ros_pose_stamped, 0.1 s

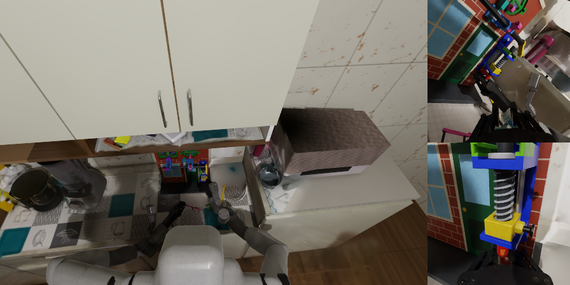R 584 11 86, 88 47 1, 47 -88 1, 13. L 400 104 153, 83 -56 4, -42 -57 70, 18. Camera -78 -32 1231, 63 -2 -77, -1 -100 2
right_pose: {position: {x: 0.5844, y: 0.0112, z: 0.0860}, orientation: {x: -0.680, y: -0.174, z: -0.691, w: 0.171}}
right_gripper: {position: 0.0129}
left_pose: {position: {x: 0.4005, y: 0.1043, z: 0.1530}, orientation: {x: 0.690, y: 0.065, z: 0.557, w: 0.459}}
left_gripper: {position: 0.0183}

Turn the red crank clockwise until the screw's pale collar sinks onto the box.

right_pose: {position: {x: 0.5885, y: -0.0003, z: 0.0821}, orientation: {x: -0.684, y: -0.170, z: -0.690, w: 0.164}}
right_gripper: {position: 0.0077}
left_pose: {position: {x: 0.4006, y: 0.1043, z: 0.1529}, orientation: {x: 0.690, y: 0.065, z: 0.556, w: 0.459}}
left_gripper: {position: 0.0182}
